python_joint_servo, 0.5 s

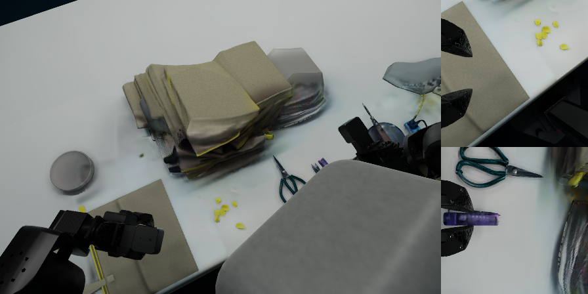R joints 112 -78 -68 -141 -97 27 -37, 200 -335 65, 26 4 -97, 14 -99 0, 20. L joints -35 79 -60 -136 -8 20 -72, 257 218 120, -14 -21 -97, -82 58 0, 49. Camera 158 59 860, 31 -15 -94, -44 -90 0
right.servo_j([1.954, -1.358, -1.186, -2.458, -1.695, 0.473, -0.638])
right.gripper.move(0.020)
left.servo_j([-0.610, 1.379, -1.042, -2.382, -0.148, 0.345, -1.252])
left.gripper.move(0.049)

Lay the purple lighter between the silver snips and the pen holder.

right.servo_j([1.985, -1.320, -1.098, -2.323, -1.646, 0.345, -0.534])
right.gripper.move(0.000)
left.gripper.move(0.050)
